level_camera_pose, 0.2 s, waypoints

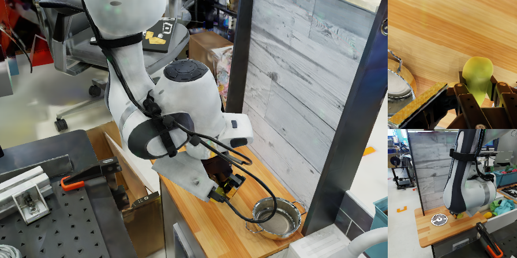R 62 615 566, 22 97 13, -74 8 67, 25. Camera 640, 0 61 79, 100 0 0
R515654392522597513426508567025

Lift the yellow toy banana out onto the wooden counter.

R515656392520597512426507567000
